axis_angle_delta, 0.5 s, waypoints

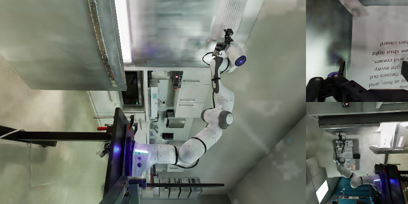R 881 134 693, 97 -23 -1, 23 97 0, 87. Camera -10 835 131, 40 -92 0, 0 0 100

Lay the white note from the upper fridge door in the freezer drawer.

position: 0.2 0.4 0.1; rotation: -0.08 -0.97 -0.23 0.5; gripper: 8.7
